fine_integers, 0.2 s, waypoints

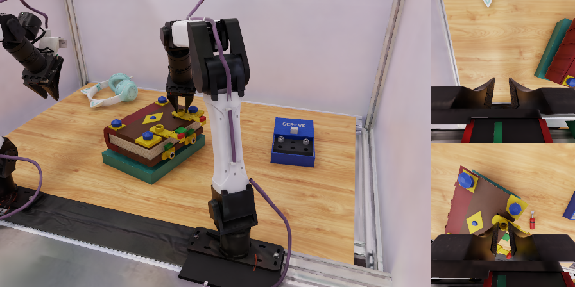R 344 -52 156, 46 15 -88, 22 -97 -5, 23. L 263 324 181, 57 -1 -82, -1 -100 0, 35. Camera -556 -440 623, 81 26 -52, 30 -95 0
34364,-5151,15554,-29293,-3031,-7347,2264,26254,32382,18073,29910,-97,9457,3468

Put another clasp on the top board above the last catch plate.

34417,-5234,15350,-29314,-3118,-7396,0,26247,32377,18046,29912,-100,9443,3559
